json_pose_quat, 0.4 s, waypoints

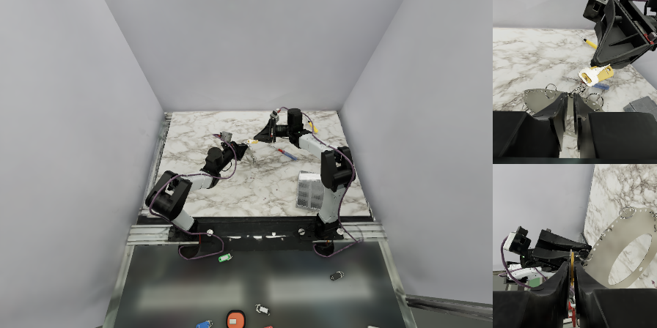R 403 -8 210, 16 97 -19, 11 -21 -97, 3. L 375 51 180, 79 -62 0, -56 -71 42, 6. Camera -169 50 952, 50 -1 -87, -1 -100 0
{"right": {"position": [0.403, -0.008, 0.210], "rotation": [0.629, -0.771, 0.008, -0.098], "gripper": 0.003}, "left": {"position": [0.375, 0.051, 0.180], "rotation": [0.369, 0.701, -0.084, 0.604], "gripper": 0.006}}

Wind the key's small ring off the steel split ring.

{"right": {"position": [0.404, -0.008, 0.210], "rotation": [0.628, -0.772, 0.009, -0.099], "gripper": 0.000}, "left": {"position": [0.375, 0.051, 0.179], "gripper": 0.000}}
